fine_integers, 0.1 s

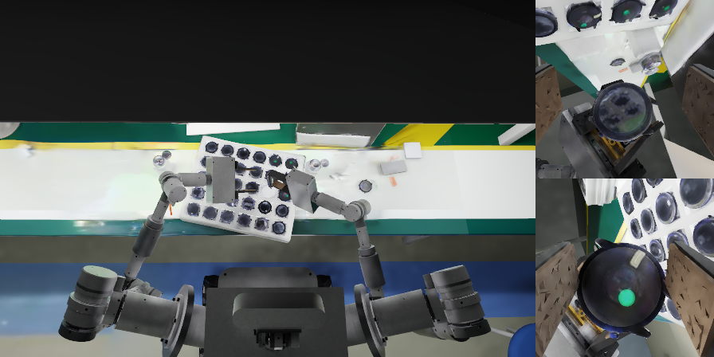R 413 -13 201, 50 77 -40, -37 -23 -90, 47. L 410 66 197, 18 -82 -55, 95 0 31, 64. Camera 13 31 1369, 32 -2 -95, 0 -100 2
41318,-1341,20081,-18513,7364,-2575,4712,40990,6642,19738,16791,14263,-5571,6443

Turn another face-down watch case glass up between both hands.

41249,-1427,20044,-17028,8597,-1002,3447,41049,4539,19813,16770,14251,-5558,6349
